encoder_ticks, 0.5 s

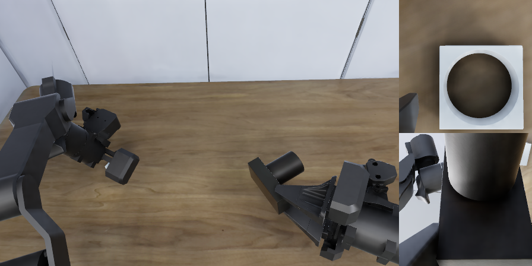R joints 50 28 32 -12 -13 81, 139 -25 181, 46 88 -14, 5 -19 -98, 39. L joints 19 83 66 -57 16 45, 302 309 39, 34 -17 -93, -46 -89 -1, 67. Camera -65 62 556, 66 8 -75, 5 -100 -6
2612,2367,2409,1910,1903,2965,39,2268,2996,2803,1398,2227,2558,67

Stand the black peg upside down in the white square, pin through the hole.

2612,2366,2409,1910,1903,2965,0,2073,2746,2639,1598,2245,2088,66
